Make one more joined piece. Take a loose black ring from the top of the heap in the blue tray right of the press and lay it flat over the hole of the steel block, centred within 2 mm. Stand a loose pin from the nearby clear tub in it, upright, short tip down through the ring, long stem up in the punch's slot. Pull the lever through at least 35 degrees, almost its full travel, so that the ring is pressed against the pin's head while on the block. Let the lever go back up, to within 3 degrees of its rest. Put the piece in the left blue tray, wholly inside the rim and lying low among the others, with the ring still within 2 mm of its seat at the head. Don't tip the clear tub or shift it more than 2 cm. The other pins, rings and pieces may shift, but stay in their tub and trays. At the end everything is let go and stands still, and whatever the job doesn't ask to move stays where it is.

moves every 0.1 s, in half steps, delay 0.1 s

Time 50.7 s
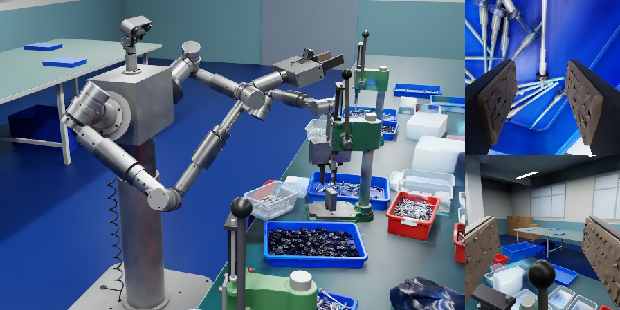C519 R580569656589474537538500407060e460658597 L593701729499600505402500479035e540635798 E500530

L500492500
L500492500
L500492500
L500492500
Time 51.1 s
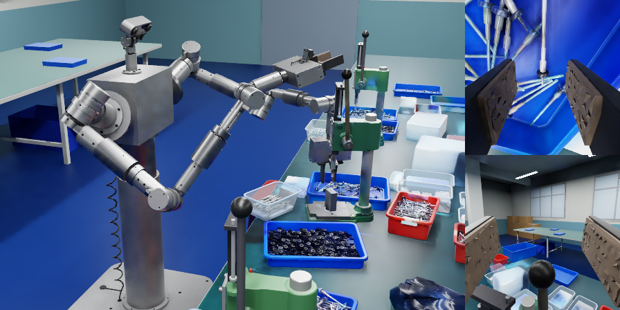C519 R580569656589474537538500407060e460658597 L593699729499600505402500479035e540634798 E500530

L501494502
hold
hold
hold
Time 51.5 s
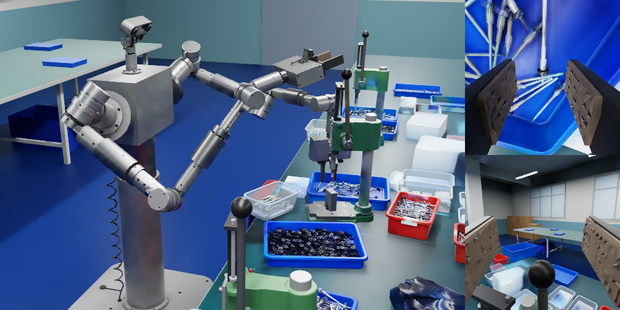C519 R580569656589474537538500407060e460658597 L593698730499600505402500479035e540634798 E500530

hold
hold
hold
hold
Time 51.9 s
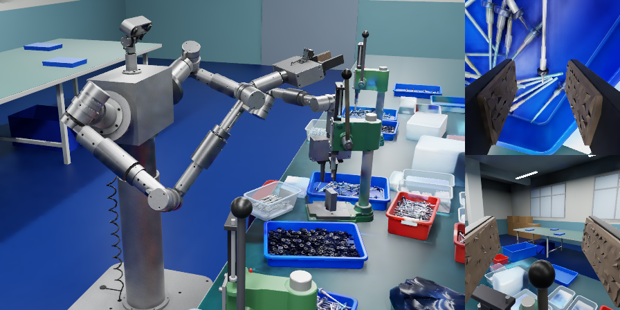C519 R580569656589474537538500407060e460658597 L593698730499600505402500479035e540634798 E500530

hold
hold
hold
hold
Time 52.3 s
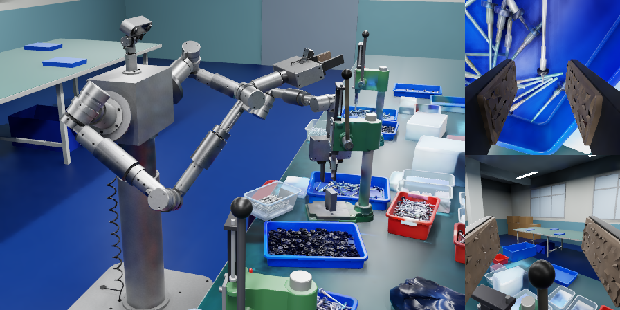C519 R580569656589474537538500407060e460658597 L593698730499600505402500479035e540634798 E500530

hold
hold
hold
hold
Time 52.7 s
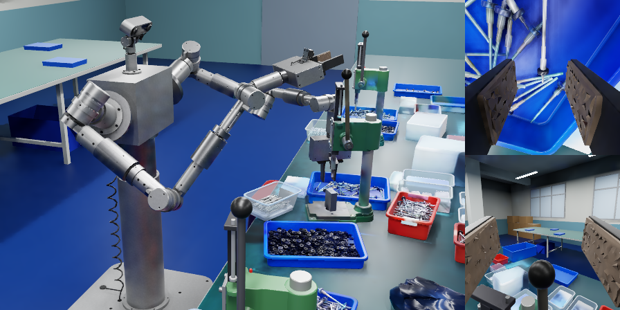C519 R580569656589474537538500407060e460658597 L593698730499600505402500479035e540634798 E500530

done
